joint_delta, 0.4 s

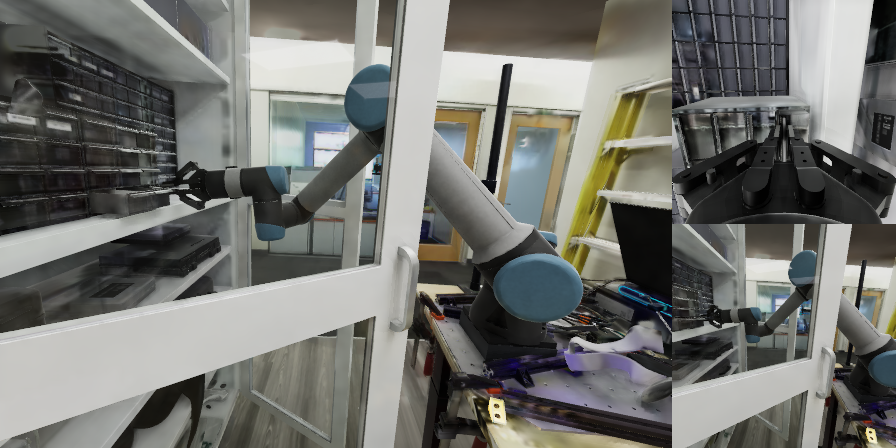R joints -203 -45 89 -216 -62 86, 845 -96 46, 99 8 -13, -13 0 -99, 7. Camera 381 585 121, 4 -98 -20, -100 -5 6

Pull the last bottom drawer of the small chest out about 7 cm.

R486473555473515497493
